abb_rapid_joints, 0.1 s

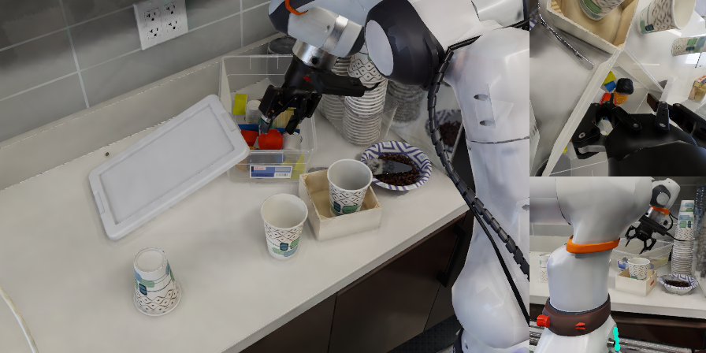R joints 2 34 -14 -103 42 120 -42, 623 -2 115, -4 47 -88, -9 87 48, 73. Camera -212 526 1021, 59 -35 -73, -51 -86 0
MoveAbsJ [2.0,33.9,-14.1,-103.0,42.3,120.4,-42.4], vmax, fine, tool0;
g_MoveTo 73.4;

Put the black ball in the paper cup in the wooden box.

MoveAbsJ [2.6,37.4,-12.5,-102.2,43.8,123.4,-42.9], vmax, fine, tool0;
g_MoveTo 72.9;
